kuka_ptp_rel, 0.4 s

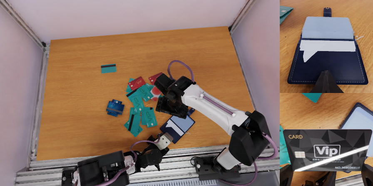R joints 36 103 78 -70 -5 58, 242 -112 89, -12 2 -99, -37 -93 3, 84. L joints -79 115 30 56 -26 -14, 146 -90 16, 56 -70 -43, -78 -63 1, 0. Camera 68 32 864, 34 -1 -94, -9 -100 -2

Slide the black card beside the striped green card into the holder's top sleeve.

R: PTP_REL {A1 0.54, A2 -6.85, A3 -8.16, A4 3.22, A5 -1.60, A6 10.42}
R: GRIP(81.1)
